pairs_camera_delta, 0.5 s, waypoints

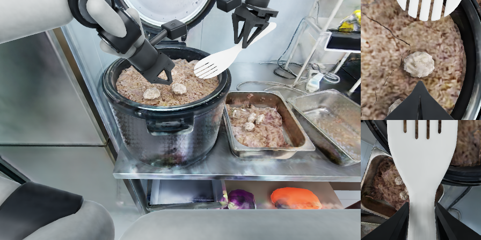R 172 -221 502, -16 73 66, -44 -65 61, 30. L -31 -103 467, 47 34 82, 57 59 -57, 0. Base. Camera 571, 0 -70 -71

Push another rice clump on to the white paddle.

R: position x=-20 y=-1 z=+3 rotation rx=+0.4 ry=-1.0 rz=-2.3 grip=-11 | L: position x=+0 y=+0 z=+0 rotation rx=+0.1 ry=+0.0 rz=+0.0 | base forward=+0 left=+0 turn_left=+0.0
